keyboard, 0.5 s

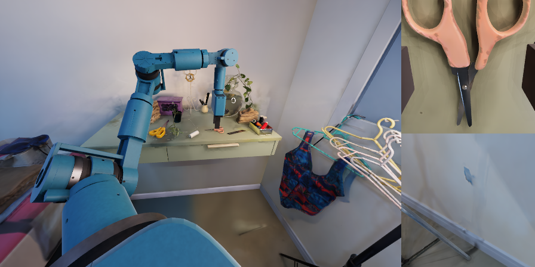R 562 668 -110, 69 39 61, 67 -3 -74, 72. L 83 288 641, 0 100 0, 3 0 -100, 52. Base. Head 47 29. Camera 327, 0 47 88, 100 -1 0

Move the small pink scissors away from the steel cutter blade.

L> a6 f17 w2 x2
